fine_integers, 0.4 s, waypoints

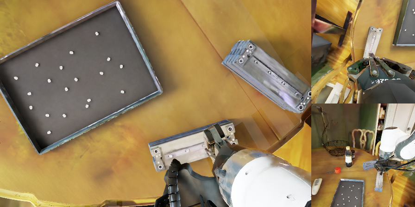R 442 27 83, -1 -1 -100, 89 46 -1, 5. Camera 583 223 681, -9 -15 -98, 2 -99 15
44213,2690,8312,-16300,-26851,190,452

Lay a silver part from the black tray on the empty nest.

43712,2211,7132,-18838,-25126,134,0
